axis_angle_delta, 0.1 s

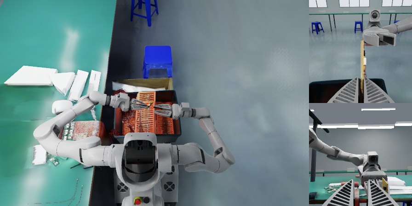R 342 -72 158, 1 98 21, 100 0 -3, 24. L 394 -4 98, 0 -93 -36, -100 0 -1, 6. Camera -178 -40 1203, 48 -2 -88, -2 -100 2

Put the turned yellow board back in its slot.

right position: 0.3 -0.4 0.6; rotation: -0.21 -0.92 0.33 1.7; gripper: 2.6
left position: -2.6 -0.3 1.4; rotation: -1.00 0.06 -0.01 9.0; gripper: 0.0
